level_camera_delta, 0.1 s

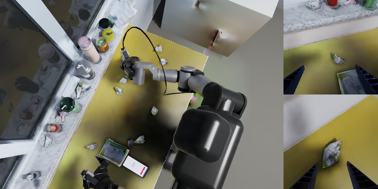R -100 1378 480, -34 75 57, 86 1 51, 58. L -275 1206 -167, -61 61 51, 63 -1 77, 103. Camera 1429, 0 98 18, 100 0 0

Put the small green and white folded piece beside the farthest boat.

R496518515500499499501
